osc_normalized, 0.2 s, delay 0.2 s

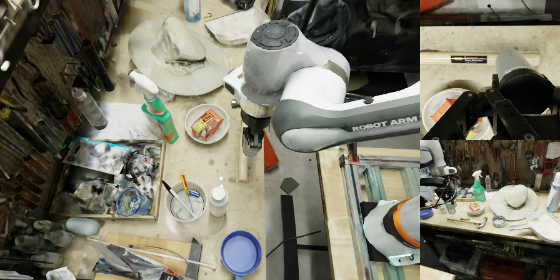R 427 -169 153, -3 1 -100, 0 100 1, 49. Camera 508 162 790, 4 -45 -89, -100 -8 -1

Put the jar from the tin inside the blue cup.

[-0.005, 0.156, 0.008, 0.007, 0.002, 0.000, 0.82]
